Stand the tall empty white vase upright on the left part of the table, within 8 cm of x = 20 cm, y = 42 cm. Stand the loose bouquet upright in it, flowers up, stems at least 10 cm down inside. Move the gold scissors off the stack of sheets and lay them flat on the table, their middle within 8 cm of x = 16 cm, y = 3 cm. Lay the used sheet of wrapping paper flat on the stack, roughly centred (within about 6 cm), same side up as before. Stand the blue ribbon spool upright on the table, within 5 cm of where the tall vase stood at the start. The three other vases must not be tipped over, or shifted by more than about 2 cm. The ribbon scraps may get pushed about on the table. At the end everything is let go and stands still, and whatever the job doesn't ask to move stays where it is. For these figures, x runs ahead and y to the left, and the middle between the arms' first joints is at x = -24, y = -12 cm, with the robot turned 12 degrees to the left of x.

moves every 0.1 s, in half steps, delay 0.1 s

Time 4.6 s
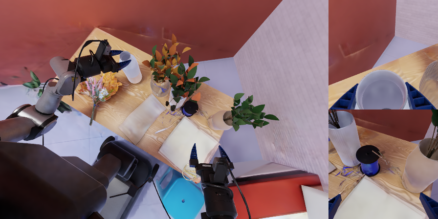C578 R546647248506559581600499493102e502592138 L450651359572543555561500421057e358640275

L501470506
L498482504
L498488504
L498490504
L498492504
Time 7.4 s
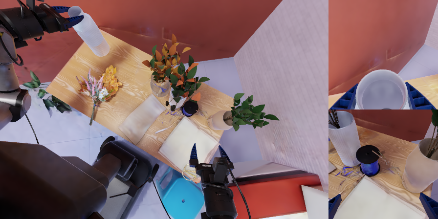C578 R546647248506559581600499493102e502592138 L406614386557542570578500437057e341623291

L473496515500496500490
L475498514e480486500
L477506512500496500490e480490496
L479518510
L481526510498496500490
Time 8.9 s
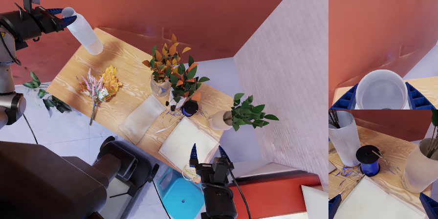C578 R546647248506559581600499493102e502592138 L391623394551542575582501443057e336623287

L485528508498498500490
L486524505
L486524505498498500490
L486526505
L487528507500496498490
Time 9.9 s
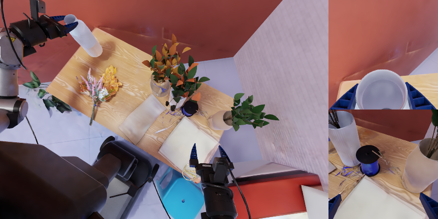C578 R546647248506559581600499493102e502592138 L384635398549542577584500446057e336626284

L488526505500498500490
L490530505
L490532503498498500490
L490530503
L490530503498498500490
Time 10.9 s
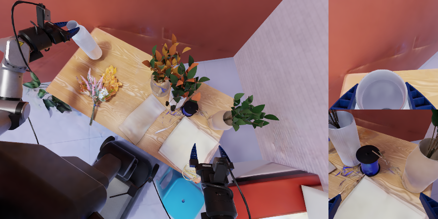C578 R546647248506559581600499493102e502592138 L378646401546542578586500449057e337628283

L500516500500498500490
L500520500
L500518498
L500516498
L500516498
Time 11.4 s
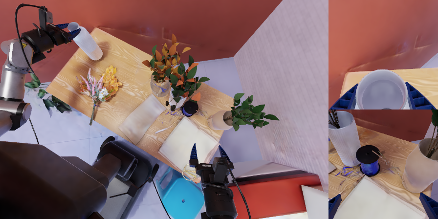C578 R546647248506559581600499493102e502592138 L378649402546542579586501450057e337628282

L500516498
L500514500
L500514500
L502512498
L502512498
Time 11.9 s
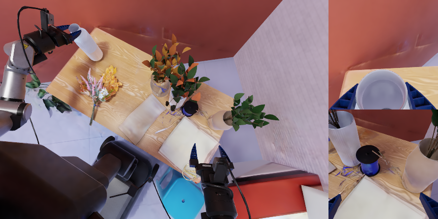C578 R546647248506559581600499493102e502592138 L377652402545542579586501450057e338629282

L502512498
L502514498
L504514498
L504514498
L504512498
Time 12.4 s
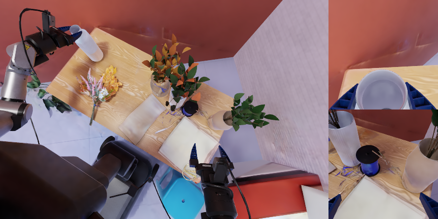C578 R546647248506559581600499493102e502592138 L377654402545542579586501450057e338629282

L502510498
L504506498
L504504498
L504504498
L504504500
L504504500
hold
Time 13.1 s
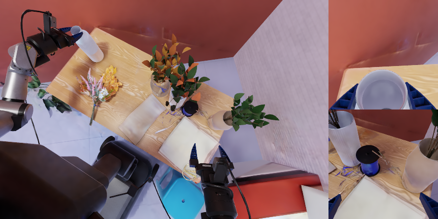C578 R546647248506559581600499493102e502592138 L377655402546542578586500450057e338629282

hold
hold
L500502498500500498527
L500502498500500498527
L498502500498500500522
L498502500498500500505
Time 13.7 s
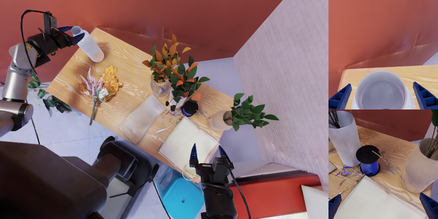C578 R546647248506559581600499493102e502592138 L378655402546542578586500449080e339629282

hold
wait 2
L493494491
L488488483
L477474466
L469464451
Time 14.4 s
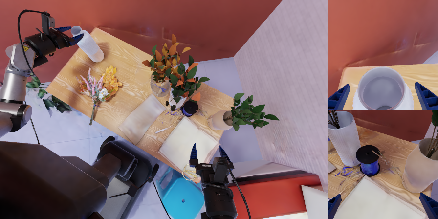C578 R546647248506559581600499493102e502592138 L376654399546542578586499449083e336630279

L460452436
L455446426
L450442422502498502492
L450442420502498502492
L452442420500500502488
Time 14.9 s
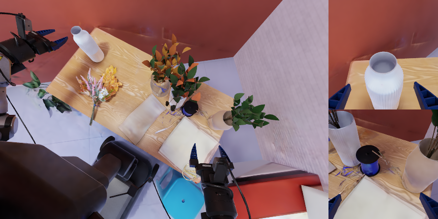C578 R546647248506559581600499493102e502592138 L366640382546542579586500450078e325629265

L452444420498500500492
L457450432500500500489
L462456441500500502493
L474472460
L484482475
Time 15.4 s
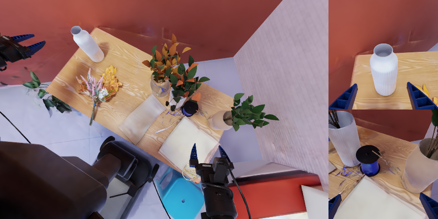C578 R546647248506559581600499493102e502592138 L355627365546542578586500449063e317625252

L495492486
L499498494
hold
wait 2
L507526487494500499500e503504490
L520592454474498497500e507508467
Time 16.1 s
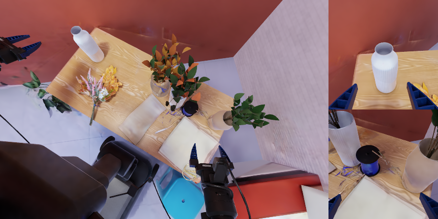C578 R546647248506559581600499493102e502592138 L354626362546543578586500450063e316624248

L539670406449496495500e510510439
L556714352433494494500e516510416
L566716311427490493500e523504401
L570686290429488491500e528498397
L569642296437488490500e531492405
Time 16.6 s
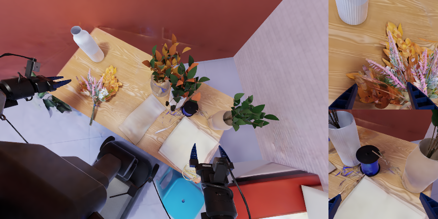C578 R546647248506559581600499493102e502592138 L366671328544574551589471464063e319626231

L560592331451488491500e527488423
L540548394471492495500e517490452
L516518458490498497500e508494479
L503504492
hold
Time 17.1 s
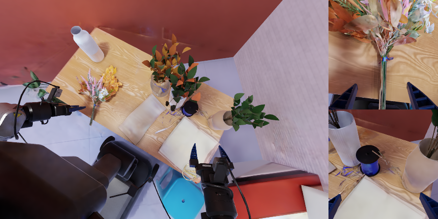C578 R546647248506559581600499493102e502592138 L376688299546584531589458482063e324624217

hold
hold
L506510503
L511520505500504500500
L517524506500506500483
L517524506500504500483
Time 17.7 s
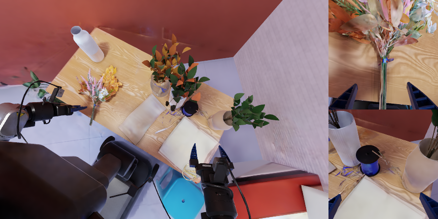C578 R546647248506559581600499493102e502592138 L377690300546583530589458481059e325625218

L517524506500504500490
L517526506
L517524508500504500500
L517522506500504500491e498508518
L517524506500504500491e498506518
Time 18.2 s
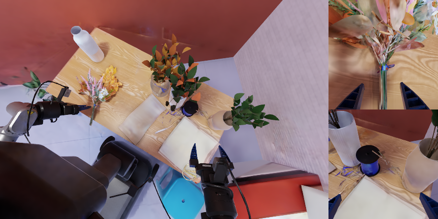C578 R546647248506559581600499493102e502592138 L381697302547584529588458478044e327629221

L515526507500504500495
L515524507
L517524506
L515518505500502500500
L515518505
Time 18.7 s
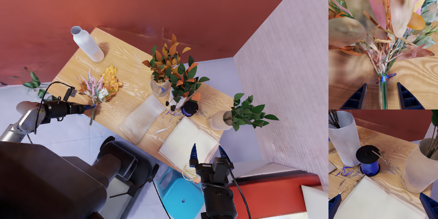C578 R546647248506559581600499493102e502592138 L384703304547583528588458477037e328631225

L515522507
L517522506
L513516505e498504516
L510512503e493500515
L504508502500504502462
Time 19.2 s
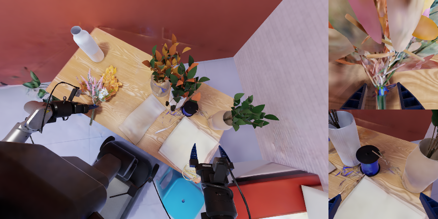C578 R546647248506559581600499493102e502592138 L387707305548583528588458476037e330633227

L502504500500502502462
L500500500500502500475
L500500500500500500476
L500500500500500500476
L500498500500500498490
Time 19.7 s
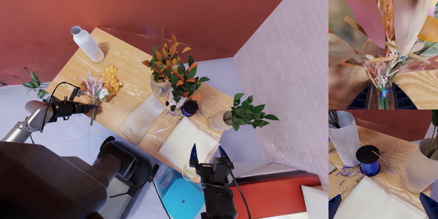C578 R546647248506559581600499493102e502592138 L387708305548584528588458476025e329633229

L502496500497502494490
L500488500496502484490
L500482502496502478490
L494480501493504475490
L496476500493504469490
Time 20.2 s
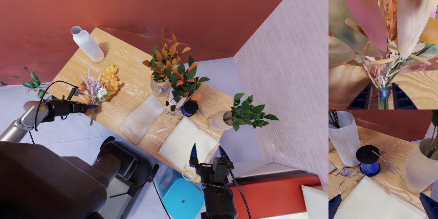C578 R546647248506559581600499493102e502592138 L388705305559577524581446475025e326631230

L494476503493502467490
L498474502493502467490
L498474504493504467490
L498472504493504465490
L499466506493502469490
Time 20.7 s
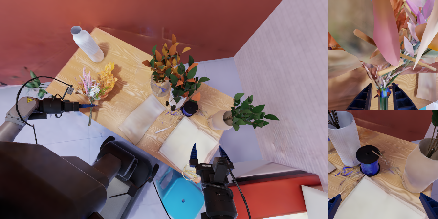C578 R546647248506559581600499493102e502592138 L388698304581557516559423476024e324631235

L501462506493502471490
L500458504496502478490
L499458506498502484490
L500462504499502492490
L498472504e478482502
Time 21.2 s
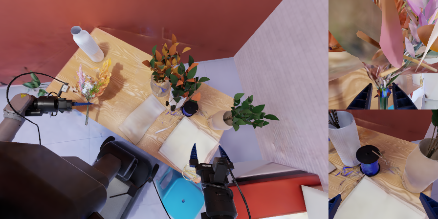C578 R546647248506559581600499493102e502592138 L388689304591540511541411479024e324632239

L498482502e480484502
L500496498
hold
hold
hold
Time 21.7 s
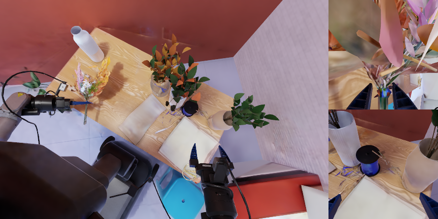C578 R546647248506559581600499493102e502592138 L388686305591540511541412478024e322630239

hold
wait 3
L500492504504498500490
L499486510508496501490
L498470520516492502490
L497458528522490504490
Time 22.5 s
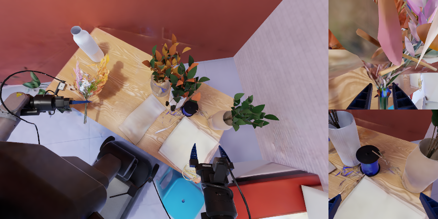C578 R546647248506559581600499493102e502592138 L388683307591539515542413475024e321629237

L493446535529488507490
L492440541533486509490
L494436543533486509490
L494436543533486509490
L494436543535486509490
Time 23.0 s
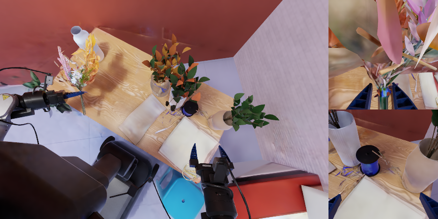C578 R546647248506559581600499493102e502592138 L388669317585538536551425459024e322627229

L492436543535486509490
L492436543533486509490
L492436543535484509490
L494434545535486509490
L495434547533486509490
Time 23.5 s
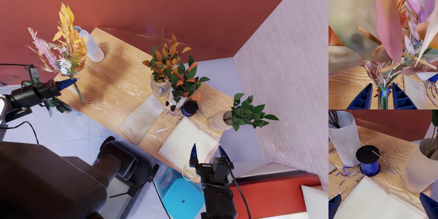C578 R546647248506559581600499493102e502592138 L386652329577530557562444445024e325628225

L493434557535486509490
L492436565535486507490
L490436579533486507490
L490436587531486507490e500516558
L489436594531488507490e499516570
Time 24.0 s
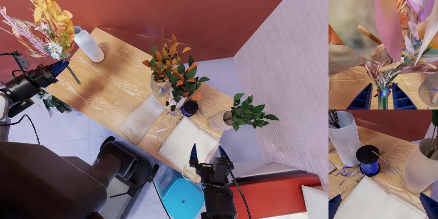C578 R546647248506559581600499493102e502592138 L384636346566515573573466441024e328633230

L493438593531488509490
L491436597531486509490
L491436597531488507490
L494458567520492504490
L498478538508496501490
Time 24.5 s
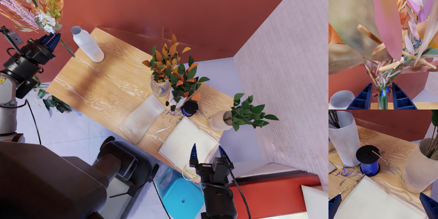C578 R546647248506559581600499493102e502592138 L382621370557499582581487443024e330636248

L497490528506498503490
L497488528506498501490
L497490526506498501490
L499488526506498501490
L497488528506496501490
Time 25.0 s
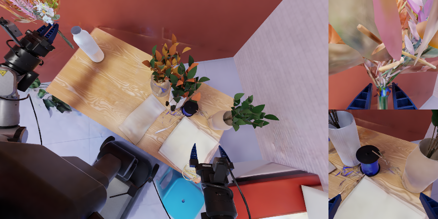C578 R546647248506559581600499493102e502592138 L381618377556495583583492444024e332636256

L498490522506498501490
L498494522
L497496526504498502490
L497496528
L497496528502498500490
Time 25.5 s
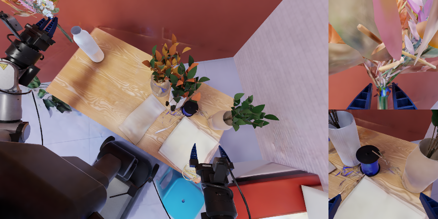C578 R546647248506559581600499493102e502592138 L380616384554492584584495445024e333636261

L499496528504498500490
L499496528
L497496528504498500490
L496496524
L496496522
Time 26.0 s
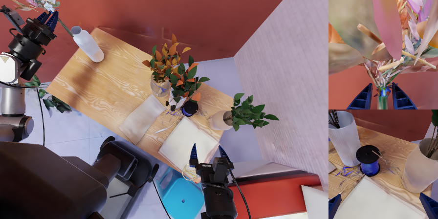C578 R546647248506559581600499493102e502592138 L380615391553489584584497446024e336636267

L496498522502498502490
L496496520
L496496518
L496496517
L495498515
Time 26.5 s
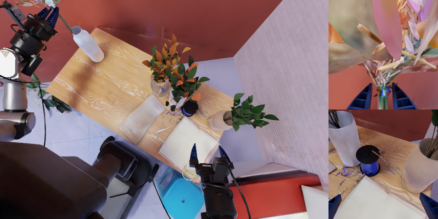C578 R546647248506559581600499493102e502592138 L379615396553489584585498447024e338635272

L495498513
L495498513502498500490
L497496510
L497498510
L497500510
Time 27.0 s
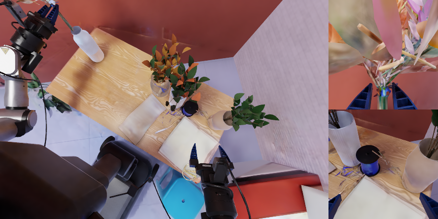C578 R546647248506559581600499493102e502592138 L379615399552488585585498447024e340634275

L497498508502500500490
L497496508
L495498511
L497500510
L497498510
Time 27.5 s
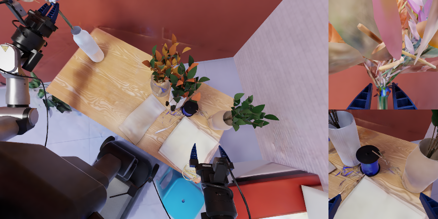C578 R546647248506559581600499493102e502592138 L379615401552488584585499447024e341634277

L497496508502498502490
L497498508
L497498508
L496498504
hold
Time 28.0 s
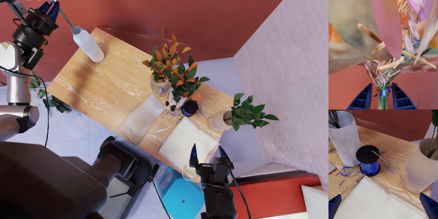C578 R546647248506559581600499493102e502592138 L379615403552488585585499448024e342633278

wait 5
L500504500
L498508500
L498520500
L500528500
L500528500
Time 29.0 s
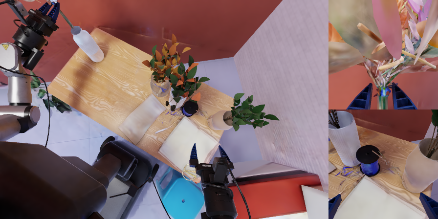C578 R546647248506559581600499493102e502592138 L378617403552487585585501448024e343634278

L500526500
L500528500
L500530500
L500530500
L500530500
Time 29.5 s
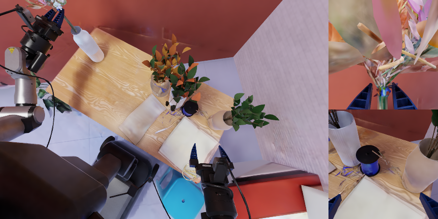C578 R546647248506559581600499493102e502592138 L378624403552487585585501448024e347636278

L502522500
L502522500
L502526500
L502532500
L502530500
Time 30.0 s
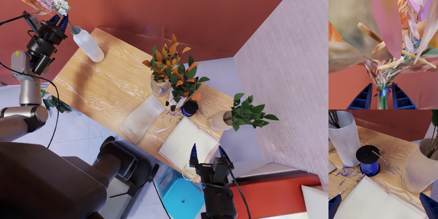C578 R546647248506559581600499493102e502592138 L378631403552487585585501448024e350636278

L502528500
L500528500
L502524500
L502518500
L502516500
